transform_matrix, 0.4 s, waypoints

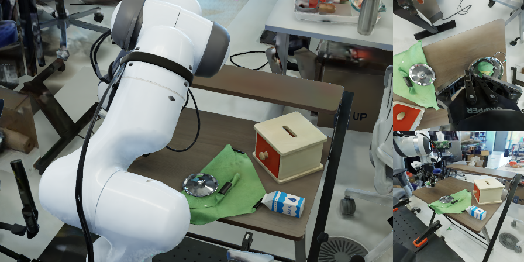R 573 271 62, 1 0 -100, 22 97 0, 8. Camera -612 -423 1129, 74 33 -59, 41 -91 0
matrix: -0.975 0.222 0.007 0.573 0.222 0.975 0.001 0.271 -0.007 0.002 -1.000 0.062; gripper: 0.008

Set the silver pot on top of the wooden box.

matrix: -0.976 0.219 0.004 0.628 0.219 0.976 -0.002 0.147 -0.005 -0.001 -1.000 0.135; gripper: 0.000
